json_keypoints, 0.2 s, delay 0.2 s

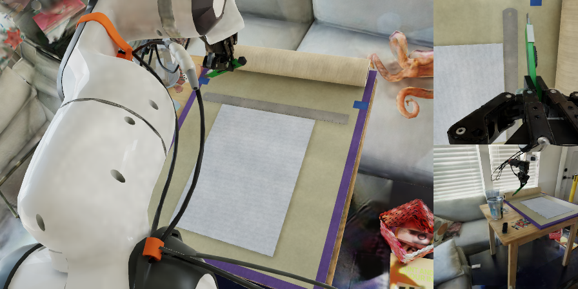R 712 6 133, 13 1 -99, 96 -26 12, 8. Camera 151 -179 724, 51 26 -82, 13 -97 -22
{"arm": {"points": [696.3, 4.8, 252.4, 698.4, 9.4, 131.7, 724.9, 2.1, 135.1]}}

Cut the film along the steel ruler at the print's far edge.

{"arm": {"points": [705.6, 42.0, 270.2, 705.1, 21.0, 151.6, 724.8, 16.3, 154.1]}}
